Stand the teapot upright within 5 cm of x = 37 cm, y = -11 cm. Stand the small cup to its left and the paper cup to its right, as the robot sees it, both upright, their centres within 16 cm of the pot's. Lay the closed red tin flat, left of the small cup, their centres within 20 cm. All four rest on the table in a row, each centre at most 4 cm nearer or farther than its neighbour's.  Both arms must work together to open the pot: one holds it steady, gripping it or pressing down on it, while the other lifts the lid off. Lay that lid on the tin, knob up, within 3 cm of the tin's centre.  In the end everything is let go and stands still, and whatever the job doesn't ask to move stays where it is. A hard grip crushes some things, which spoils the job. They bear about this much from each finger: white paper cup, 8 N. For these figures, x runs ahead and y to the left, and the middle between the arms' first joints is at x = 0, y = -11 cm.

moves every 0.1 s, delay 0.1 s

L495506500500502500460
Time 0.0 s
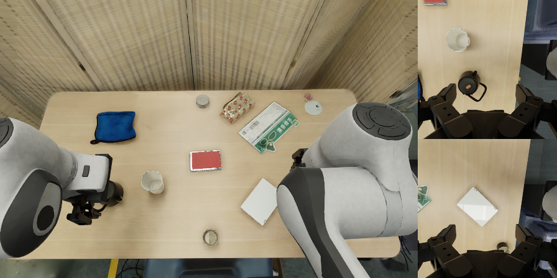C565 R551652280501600497507497400085e557565166 L428650277501600499503499400083e431565159

L490513501500504500460
L482525501500508500460
L474537501500512501460
L472541501499512501467
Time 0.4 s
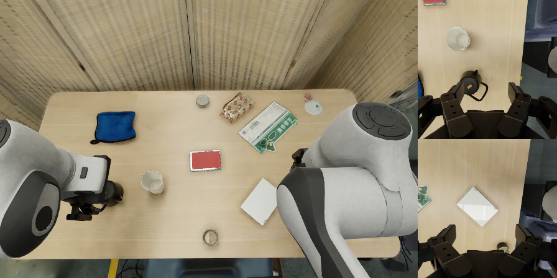C565 R551652280501600497507497400085e557565166 L424655278500600500496500400050e431565161

L470545501499513501476
L469546501499514501485
L470543501499513501494
L470544501499514500500
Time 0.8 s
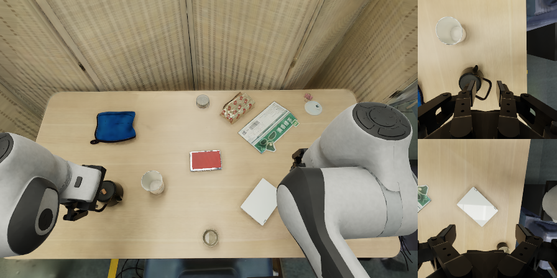C565 R551652280501600497507497400085e557565166 L417664278500600500485500401031e429563165

L469544501499514500500
L471542501499513501500
L469544501499514501500
L470543501499514501500
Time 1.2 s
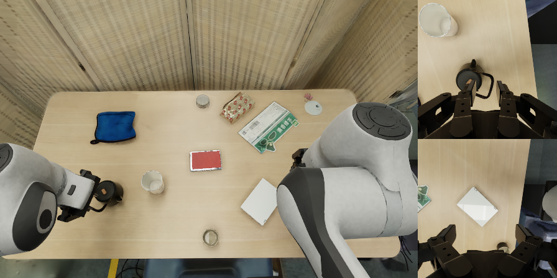C565 R551652280501600497507497400085e557565166 L409675279500600500473501404031e427560173

L472542500499513501500
L478533499499510501500
L481529499499508501500
L483525499499508501500
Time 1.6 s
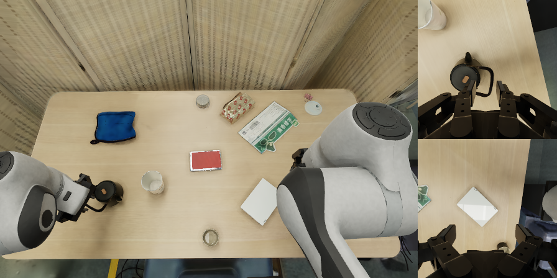C565 R551652280501600497507497400085e557565166 L403684279500600500464501407031e426558181

L484523499499507501500
L485522499499507501500
L487520499499506501500
L488518499499505501500
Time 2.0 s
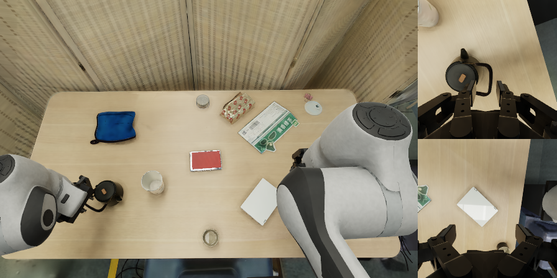C565 R551652280501600497507497400085e557565166 L400688279500600500459501409031e424557186

L489516499499505501500
L489515499500505501500
L489515499500505501500
L490513499500504501500
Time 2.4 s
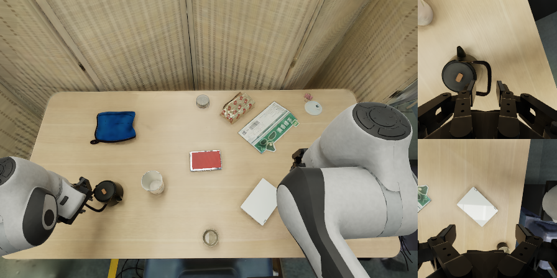C565 R551652280501600497507497400085e557565166 L398691279500600501455501411031e424557190

L493511499499503501500
L495509499
L495508499
L495507499
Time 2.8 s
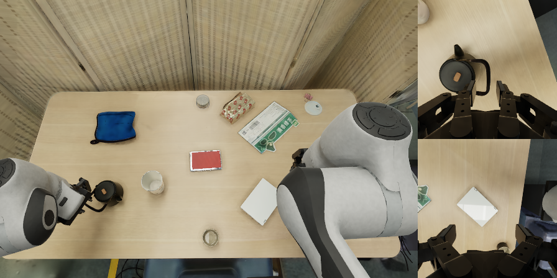C565 R551652280501600497507497400085e557565166 L397692279500600501455501411031e423557191

L496506499
L496506499
L497504500
L498502500
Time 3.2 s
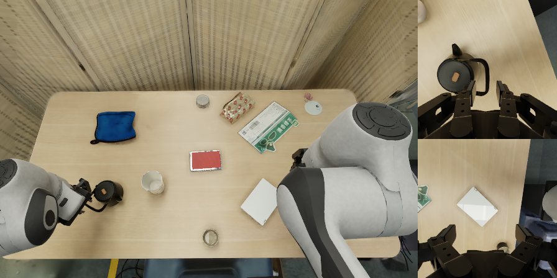C565 R551652280501600497507497400085e557565166 L396694279500600500453500412031e423557192

hold
hold
L499498501
hold
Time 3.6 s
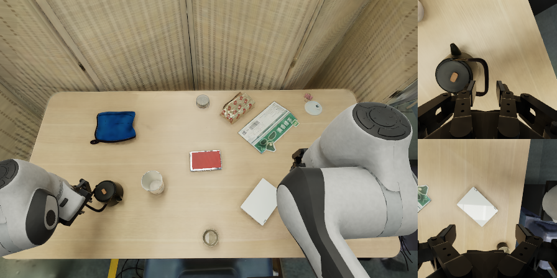C565 R551652280501600497507497400085e557565166 L396694279499600500453500412031e423557193

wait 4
L500510499
L499518500
L499525500
L500527500
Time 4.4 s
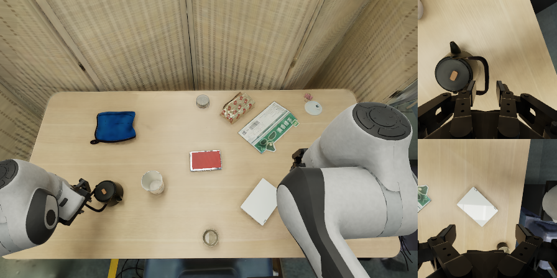C565 R551652280501600497507497400085e557565166 L395696279499600500453500412031e423557196

L503526500
L505522501
L506517501
L507514502
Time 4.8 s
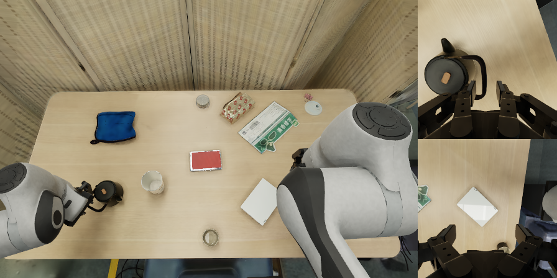C565 R551652280501600497507497400085e557565166 L394702279498600499453498412031e422557203

L506512502
L506511502
L506510502
L506510502
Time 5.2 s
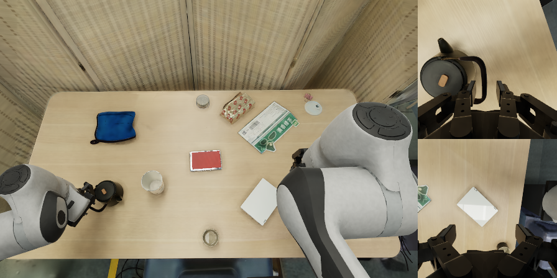C565 R551652280501600497507497400085e557565166 L394705279498600499453499412031e422558207

L506508502
L506506502
L506504502
L506502502
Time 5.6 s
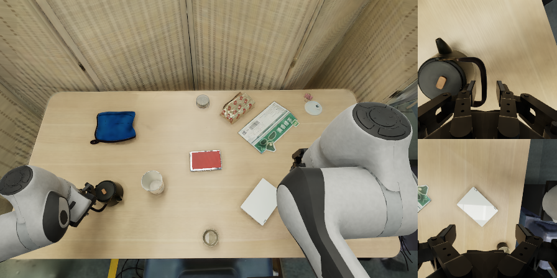C565 R551652280501600497507497400085e557565166 L394706279499600499453499412031e422558208

L505502501
L504501500
L502501499
hold
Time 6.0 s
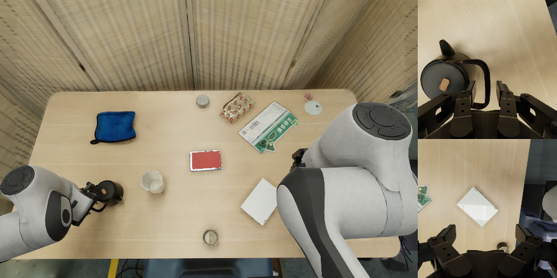C565 R551652280501600497507497400085e557565166 L395706280499600500453500412031e422558209

hold
hold
hold
hold
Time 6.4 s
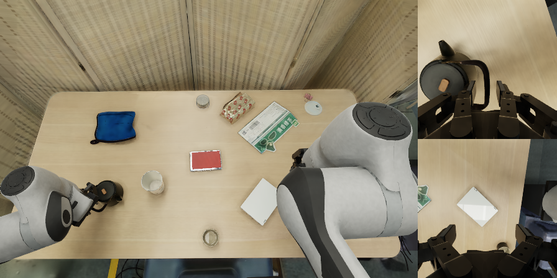C565 R551652280501600497507497400085e557565166 L395707279499600500453500412031e422558209

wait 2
L501499500500500500469
L501499500500500500469
L501499500500500500473
L501499500500500500482
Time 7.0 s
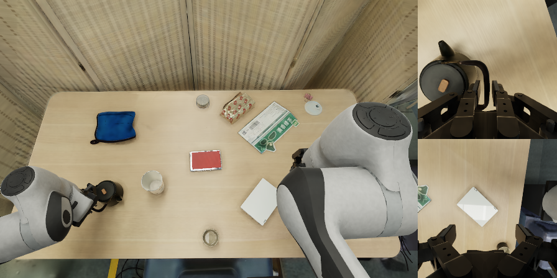C565 R551652280501600497507497400085e557565166 L395707279499600500453500412009e422558209

L501492500500500500491
L500486500500500500493
L500473500500500500493
L500459500500500500493
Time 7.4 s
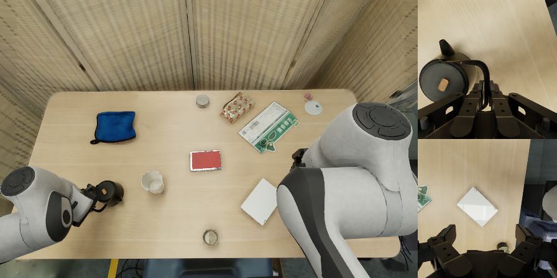C565 R551652280501600497507497400085e557565166 L395706279500600500453500412008e422558207

L500461500
L498468501
L496477500500497501493
L496486498499497501493
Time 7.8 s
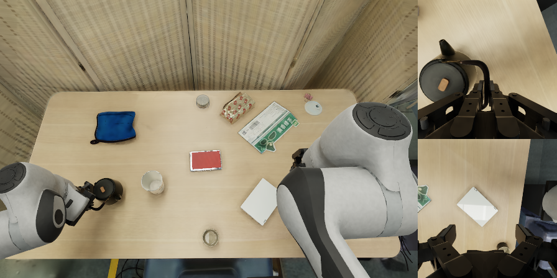C565 R551652280501600497507497400085e557565166 L396699280501600501452501413008e422557200

L496490497499497502493
L496492498499497502493
L497492499
L498493500
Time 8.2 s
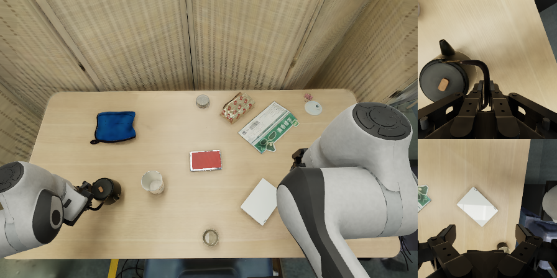C565 R551652280501600497507497400085e557565166 L395698279499600500453500412008e423557198

L499495501
L499497501
hold
hold
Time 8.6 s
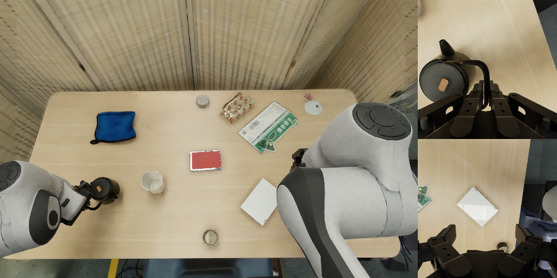C565 R551652280501600497507497400085e557565166 L395696279499600501454500411008e423557196

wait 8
L501492500
L503482500499499500493
L514465500500497500493
L525449500501496500493
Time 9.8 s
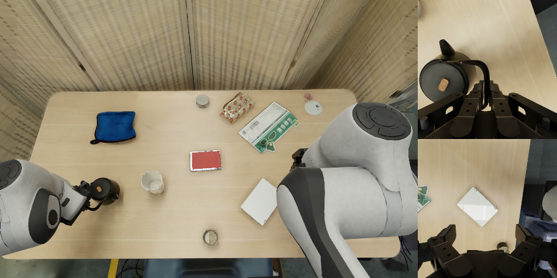C565 R551652280501600497507497400085e557565166 L396694279499600498455498411008e424557193

L535448498502496500493
L541453496503496500493
L542463494503496499493
L547473492503496498493
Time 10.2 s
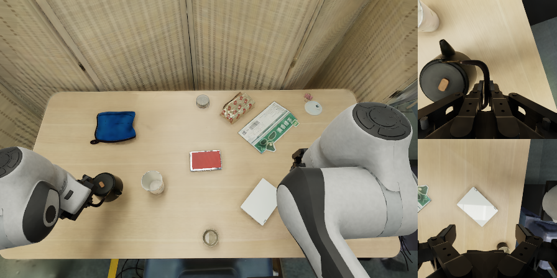C565 R551652280501600497507497400085e557565166 L405681280497600498458497409008e426558181

L552481491502496498493
L553486491502496497493
L555488491502496497493
L555490492502496497493
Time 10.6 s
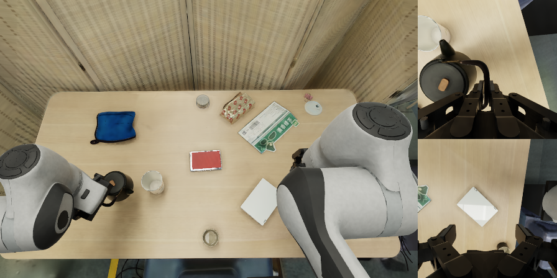C565 R551652280501600497507497400085e557565166 L418676278497600498461497408008e428560173

L553491492502496497493
L554493492502496497493
L554494491501496497493
L552495491501496497493
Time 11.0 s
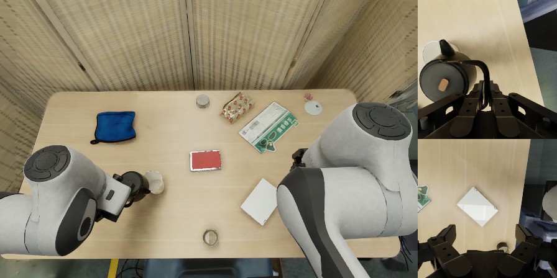C565 R551652280501600497507497400085e557565166 L432674277496600499464498407008e428561170

L553497491501496497493
L553499492501495496493
L551500492501496496493
L552503493501496497493
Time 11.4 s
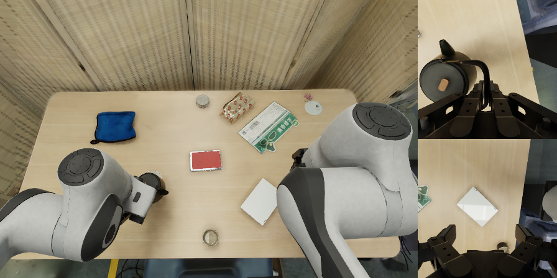C565 R551652280501600497507497400085e557565166 L447674275497600499468498405008e428561169

L552505494501496497493
L551507496501496497493
L552513499501495497493
L552518501501495496493
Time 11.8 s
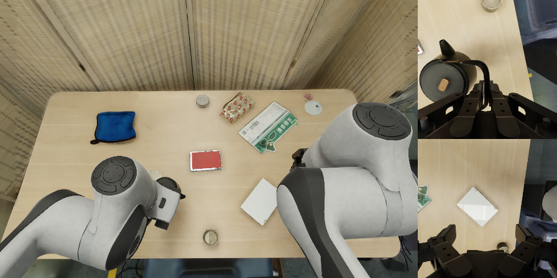C565 R551652280501600497507497400085e557565166 L459676272496600499471498404008e428561171

L551520503501495496493
L547527503500496496493
L544532504500496496493
L541535504500495496493
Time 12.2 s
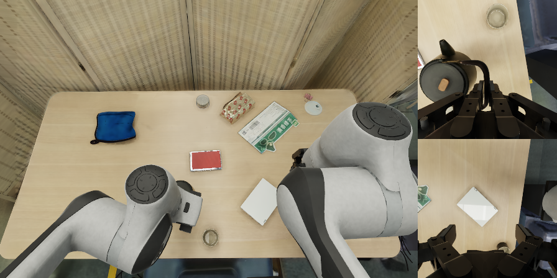C565 R551652280501600497507497400085e557565166 L471682270496600500474499403008e431559178

L534540504500496497493
L528541505500497497493
L523539505500498497493
L518534506500498497493
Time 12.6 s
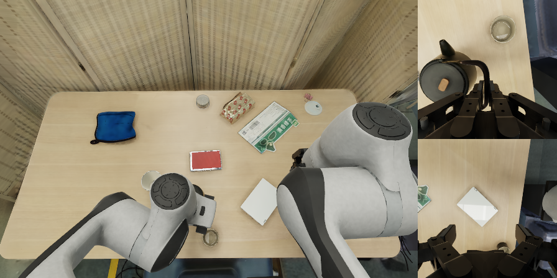C565 R551652280501600497507497400085e557565166 L478695269497600499476498403008e436557191

L513523507501498497493
L510518508
L507515509
L506514508
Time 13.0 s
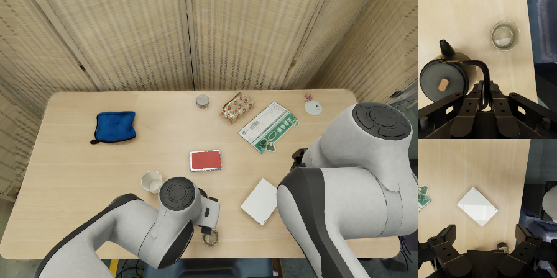C565 R551652280501600497507497400085e557565166 L480700269498600498477498403008e438557198

L505513508
L504512507
L503512508
L503512508
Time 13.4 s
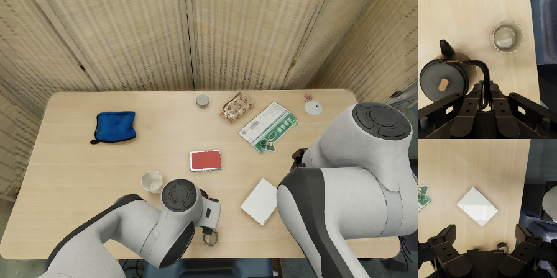C565 R551652280501600497507497400085e557565166 L481704269498600498477498403008e440557203

L503512508
L503510507
L503507507
L503504507
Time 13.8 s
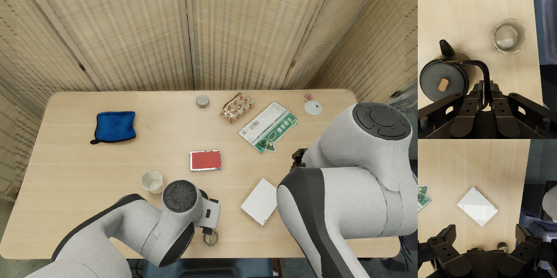C565 R551652280501600497507497400085e557565166 L480706269498600498477498403008e440558205

L503502508
L503501508
L503501506
L502501503
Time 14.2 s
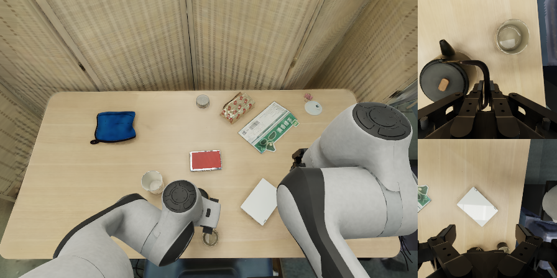C565 R551652280501600497507497400085e557565166 L481706271499600500478500402008e441558207

hold
hold
hold
hold
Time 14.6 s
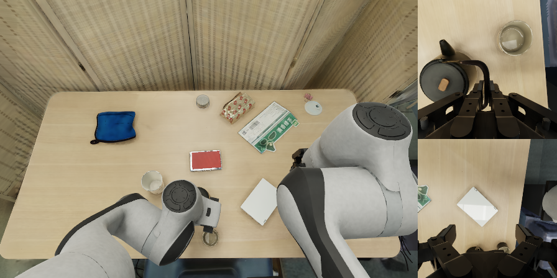C565 R551652280501600497507497400085e557565166 L481706271500600500478500402008e441558207

hold
L499499500500500500523
L499499500500500500523
L499496500500500500522
L498493498499501501513
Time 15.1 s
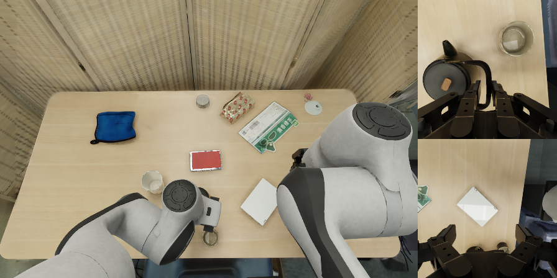C565 R551652280501600497507497400085e557565166 L482706272500600501478501402028e441558207

L497485497499501501505
L496476495
L501469488498503501500
L506465481498506501500
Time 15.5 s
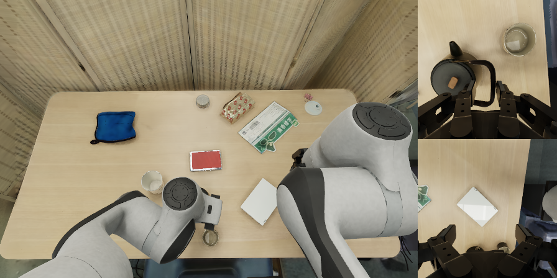C565 R551652280501600497507497400085e557565166 L483701273500600502478502402031e439557202

L517470469498509501500
L525478459497512500500
L525486456497512500500
L523499456497512500540
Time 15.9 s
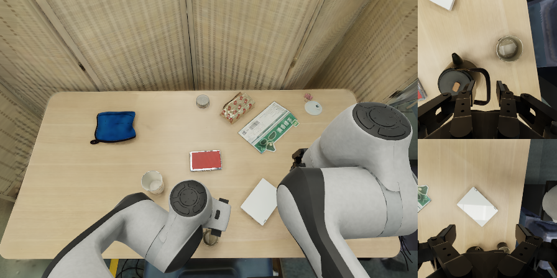C565 R551652280501600497507497400085e557565166 L490694268500600503471502404031e438557194

L517508459497511501540
L509511467496509501540
L504517475497507500540
L501520482497506500534
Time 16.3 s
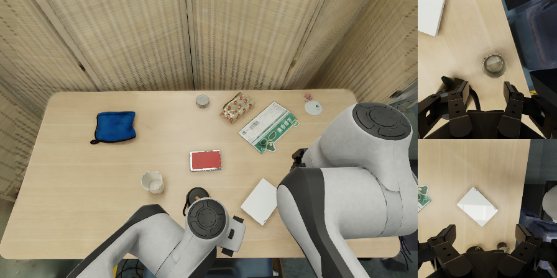C565 R551652280501600497507497400085e557565166 L495695260499600502462502408059e438557192

L500524486497506499526
L500524487497506500517
L499523489497506500509
L499520490498506500500
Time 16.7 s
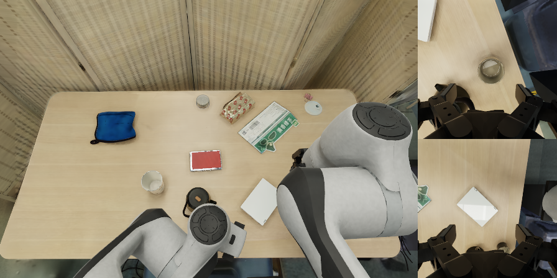C565 R551652280501600497507497400085e557565166 L496700258499600502459501409085e440557195

L498518491498506500500
L498517492498506500500
L497517492498505500500
L496515492498505500500
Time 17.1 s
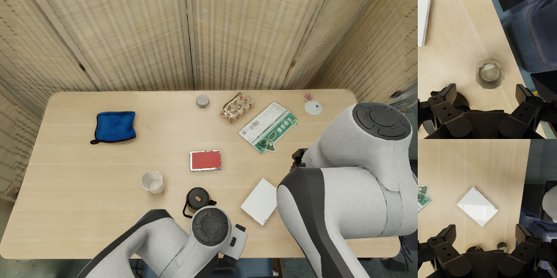C565 R551652280501600497507497400085e557565166 L497703257500600501457501410085e442557199

L495512493498504501500
L495509494499504501500
L495507495499503501500
L495506495
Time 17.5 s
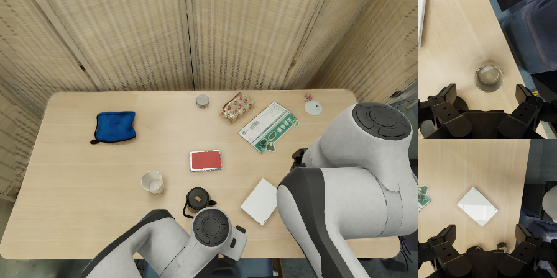C565 R551652280501600497507497400085e557565166 L497705257500600501455501411085e443558201

L495506495
L495506495
L496504497
L497502498
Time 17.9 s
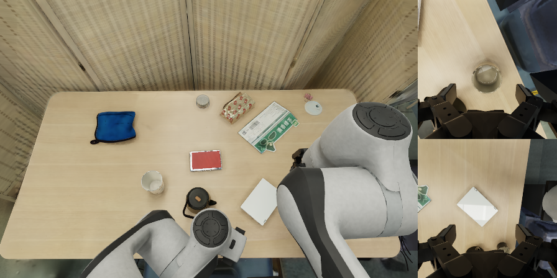C565 R551652280501600497507497400085e557565166 L496706256499600500454500411085e443558201

hold
hold
hold
hold
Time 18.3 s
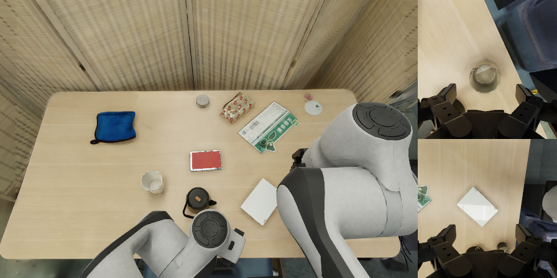C565 R551652280501600497507497400085e557565166 L496706255499600500453500412085e443558203

L502512502
L504525504
L504532503
L505535501498498500500
L507530499497497499500
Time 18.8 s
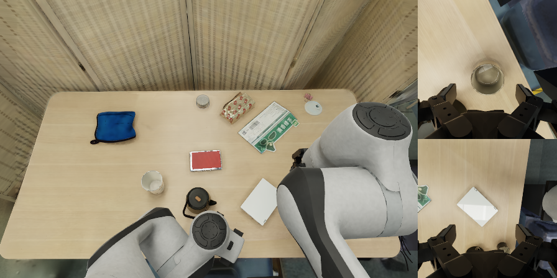C565 R551652280501600497507497400085e557565166 L496712256499600502451501413085e445559209

L508524501498496499500
L508516503498496500500
L507512504499496500500
L507507504500497500460
